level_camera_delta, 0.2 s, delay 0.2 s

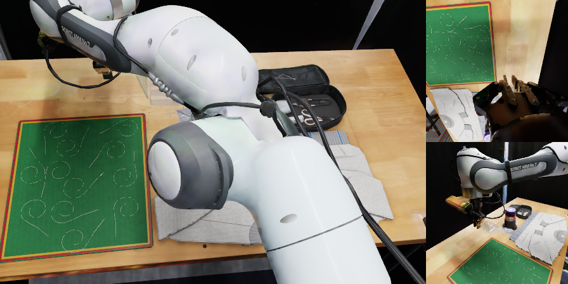R -189 737 715, 4 100 1, -6 -1 100, 16. Camera 856, 6 81 58, 100 -8 0

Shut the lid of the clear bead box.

R503493512501500506499
